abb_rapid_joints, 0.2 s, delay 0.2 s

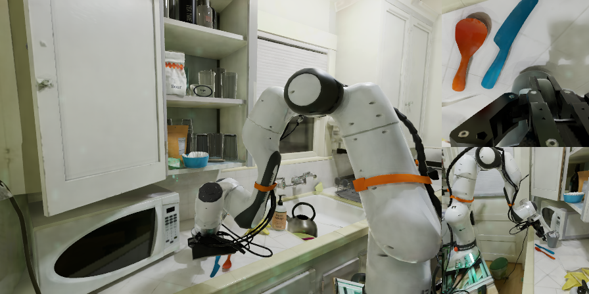R joints -14 19 2 -133 -82 158 119, 542 -133 62, 29 -44 -85, 81 58 -2, 16. Camera 179 560 541, 39 -91 -10, -92 -39 0
MoveAbsJ [-13.6,18.6,2.0,-133.3,-82.2,157.6,119.0], vmax, fine, tool0;
g_MoveTo 15.7;

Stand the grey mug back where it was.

MoveAbsJ [-18.1,24.2,0.3,-125.0,-82.0,163.4,110.5], vmax, fine, tool0;
g_MoveTo 0.0;
